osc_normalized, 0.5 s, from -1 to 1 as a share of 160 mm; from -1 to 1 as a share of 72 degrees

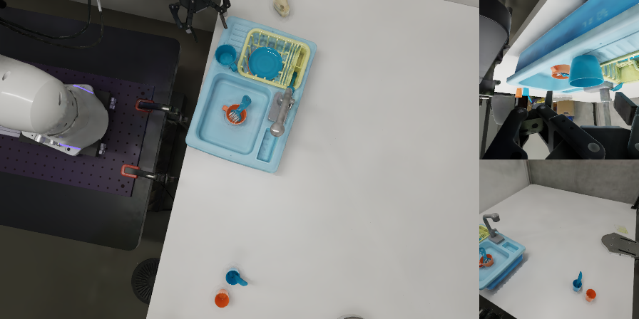R 289 284 180, 48 -64 -60, 81 59 2, 78. Camera 434 -72 1053, -1 6 -100, 98 20 0

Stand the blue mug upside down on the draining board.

[0.006, 0.001, 0.007, 0.005, -0.001, -0.002, -0.78]
